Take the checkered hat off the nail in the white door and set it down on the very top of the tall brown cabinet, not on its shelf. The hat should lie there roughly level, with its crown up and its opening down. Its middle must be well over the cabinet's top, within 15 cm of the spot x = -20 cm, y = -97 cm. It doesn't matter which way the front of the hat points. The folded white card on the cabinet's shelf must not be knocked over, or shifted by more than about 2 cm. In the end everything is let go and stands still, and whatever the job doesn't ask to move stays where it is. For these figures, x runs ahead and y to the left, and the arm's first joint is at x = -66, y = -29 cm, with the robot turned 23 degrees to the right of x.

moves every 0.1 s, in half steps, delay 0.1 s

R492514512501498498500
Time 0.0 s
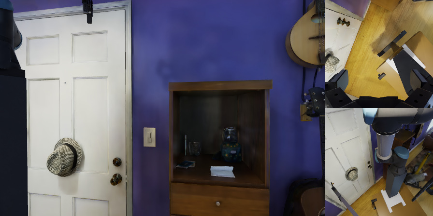C500 R414401442500600500524500403085

R482528522505496496500
R469552537506492495500
R462566544509488494500
R450588558510484492500
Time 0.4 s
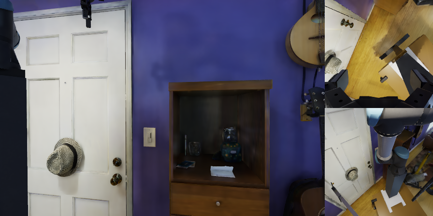C500 R411407446503600504527503404085

R443600565514484490500
R434614571515484489500
R432618570515482489500
R429624568515480489500
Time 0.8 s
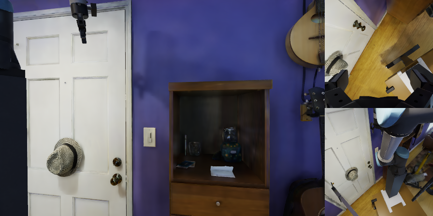C500 R401424458509599513537509408085

R430626563515480489500
R430630559515482489500
R431630554512482489500
R433634548512482489500
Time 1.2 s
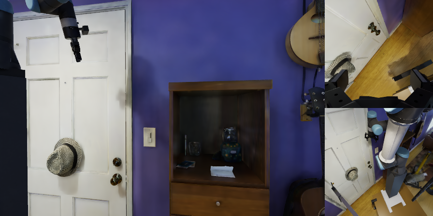C500 R391443469514596524548514414085

R431634544513482487500
R432638538516480487500
R432636536516480487500
R435640528519474484500
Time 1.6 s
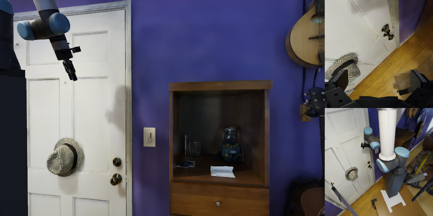C500 R377469480518591537561519423085

R434640525521470480500
R438642520526464477500
R439640519528464478500
R439644514529462476500
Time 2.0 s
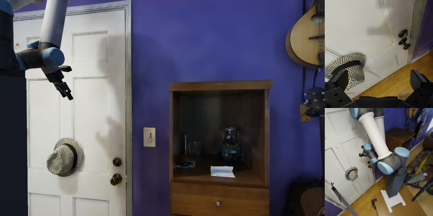C500 R366494486521582554577521439085

R440642512527464475500
R444644507528462473500
R445644506528464473500
R447646503529462476500
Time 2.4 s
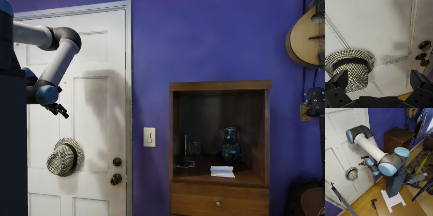C500 R356519489518566573591517462085

R447646503529462476500
R452646503529462476500
R454648503528464473500
R458648508527464475500
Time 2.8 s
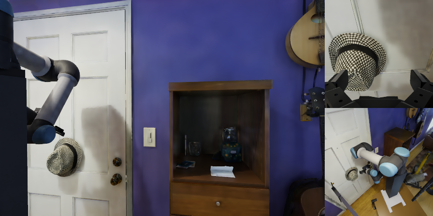C500 R348541490509551585598509484085

R462646510527462475500
R470634516525466478500
R476620520524470480500
R485598526519476484500
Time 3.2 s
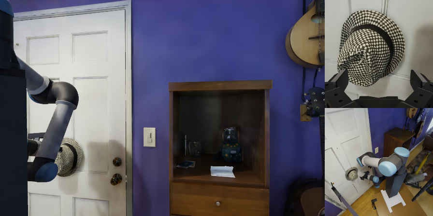C500 R341569494494532594599492509085

R489584526516478484500
R493560524511484488500
R495548521508488491500
R498526511503494495500
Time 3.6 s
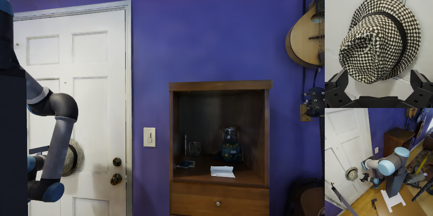C500 R339582499485524596597483519085

R501514503
R501504496
R501504496
R501504496
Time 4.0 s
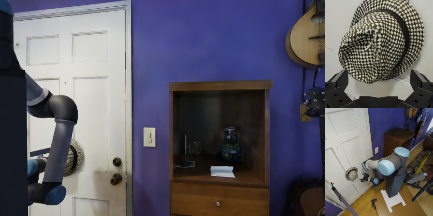C500 R339585500483522596596480522085

R501504496
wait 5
R499508516499500502484
R496516534500500500484
R493522553500500500465
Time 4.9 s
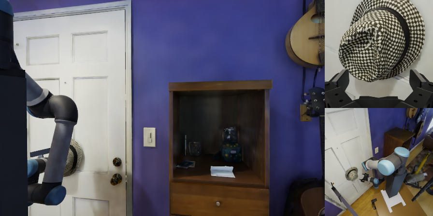C500 R339586502483523596596481522076

R492524560500500500479
R491520559500500500477
R491518555500502500493
R492512543
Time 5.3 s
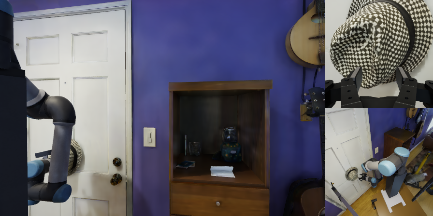C500 R337590512483523596595480522046

R494510537
R495506525
R494504520
R495502511
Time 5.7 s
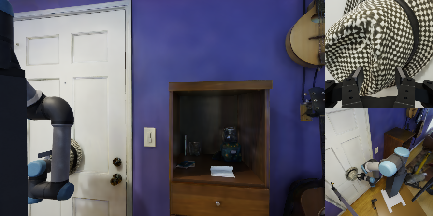C500 R337592518484523596596480521044

R497500508
hold
hold
R499498502501500503478
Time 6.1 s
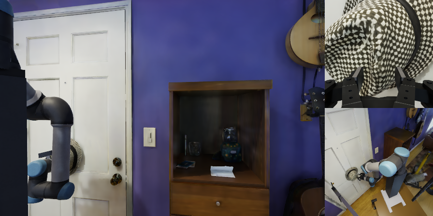C500 R336592519484523596596480521044

R499498502501500503478
R500498500502500501480
R500500500500500500494
R500500500500500500494
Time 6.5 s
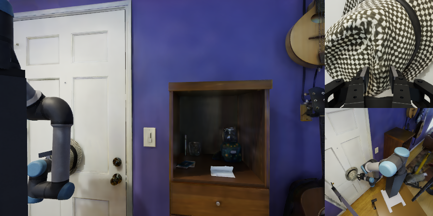C500 R336592519483523596596480521028

R500500500500500500494
hold
hold
hold
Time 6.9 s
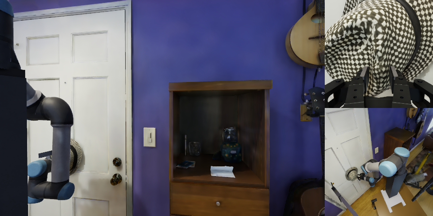C500 R336592519483523596596480521028

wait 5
R501498503
R501496503
R501494506
R501492506
R501490506
R501490506
R501490506
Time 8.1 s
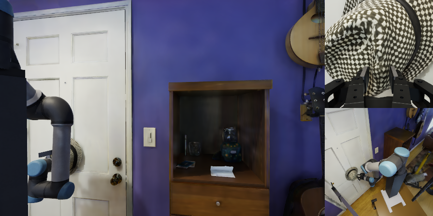C500 R336592519483523596596481521028

R501490506
R501488506
R501488506
R501488506
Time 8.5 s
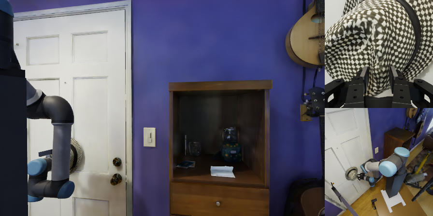C500 R336591519483523596596481521028

R501486503
R499484497
R499484494
R499488497
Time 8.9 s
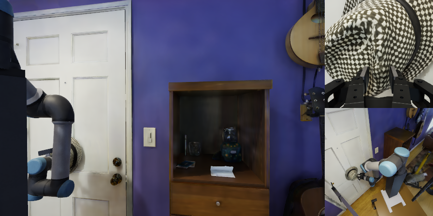C500 R336589518483523596596481521028

R499492502
R499496504
R499496504
R502496504
R501496503
R501498503
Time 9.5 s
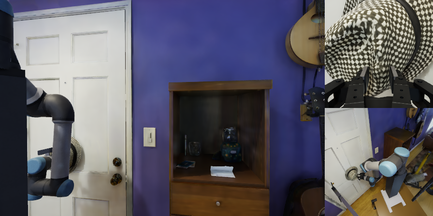C500 R336588518483523596596480521028

hold
hold
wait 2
R497496486
R496494471
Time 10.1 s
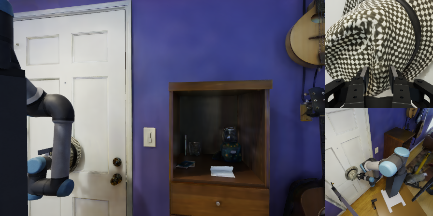C500 R336588518483523596596480521028

R494482449496500502484
R493472439493502503490
R493446429485504504490
R493428425481504506490
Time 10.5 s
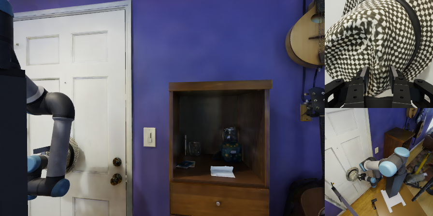C500 R335584509484526595596482521028

R497394430468506512490
R503376436461510514490
R512356450453512516490
R518352459454512517490
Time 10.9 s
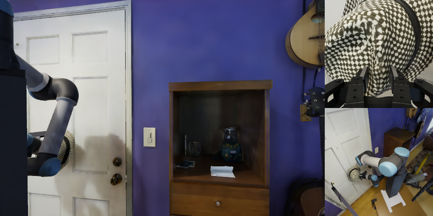C500 R334566496486544589598493519028

R530348467453512516490
R536350472453512516490
R546352476453512516490
R550352476451512518490
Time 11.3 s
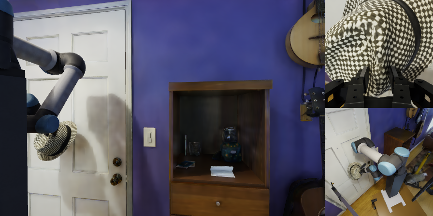C500 R340539490486567573599508512028

R560354480451512518490
R565356479453512516490
R572360479454510517490
R574366481455510515490
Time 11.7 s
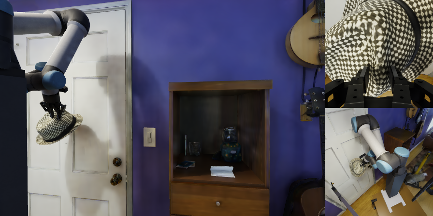C500 R349516486483583553598519501028

R551412489472506510490
R557412488472508510490
R566408485470510511490
R561414489474508509490
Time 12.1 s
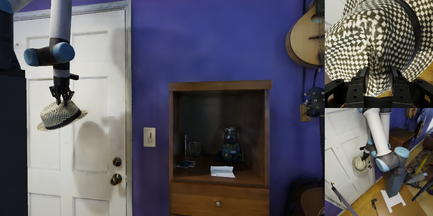C500 R359498484479591535596526491028

R566414489483512508490
R577410487488516506490
R611380484490524508490
R613386483494524508490
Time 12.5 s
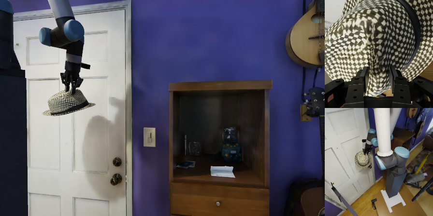C500 R372481481475594523593530479028

R619392482495526507490
R620396481495526507490
R625402477495526507490
R629408475497526508490
